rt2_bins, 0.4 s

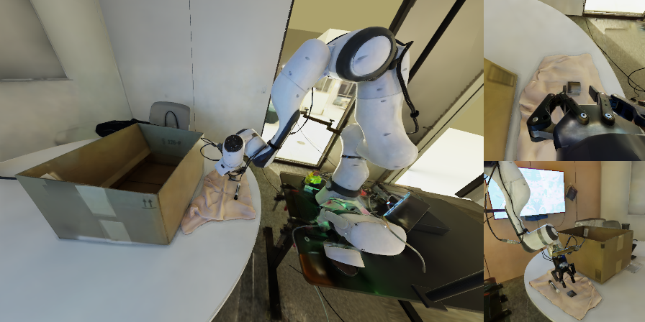R 524 -101 66, 3 -57 -82, -100 -6 0, 58. Camera 454 536 553, 4 -85 -53, -98 -13 14

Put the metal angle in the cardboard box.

0 128 123 110 128 128 128 85
